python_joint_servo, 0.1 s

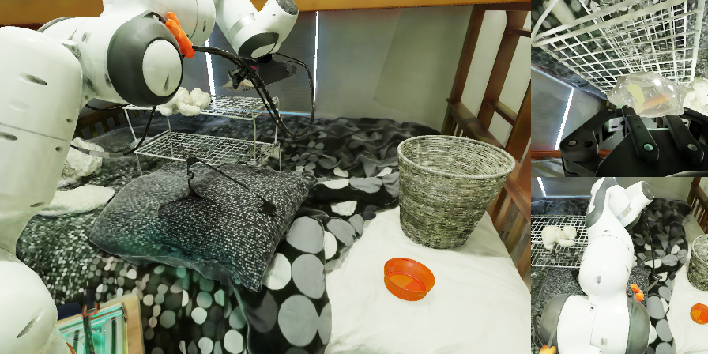R joints 35 35 6 -65 45 119 -88, 549 626 411, -15 74 -65, -95 -29 -11, 26. Camera 230 -347 621, 33 81 -49, 92 -40 -4
arm.servo_j([0.604, 0.618, 0.107, -1.137, 0.791, 2.079, -1.541])
arm.gripper.move(0.026)

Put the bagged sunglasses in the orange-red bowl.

arm.servo_j([0.591, 0.487, 0.073, -1.322, 0.786, 2.144, -1.507])
arm.gripper.move(0.000)
